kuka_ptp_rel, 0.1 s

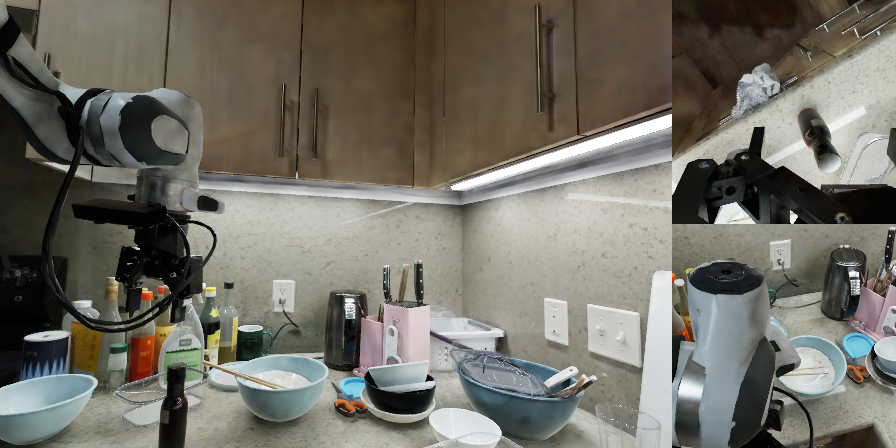R joints 9 -32 11 -149 12 120 11, 358 156 270, 2 8 -100, -5 100 8, 89. Camera -27 -302 388, 93 37 7, 37 -93 3

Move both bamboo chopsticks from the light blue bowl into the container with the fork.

PTP_REL {A1 -0.65, A2 1.53, A3 0.86, A4 0.82, A5 -0.41, A6 0.92, A7 2.13}
GRIP(80.7)
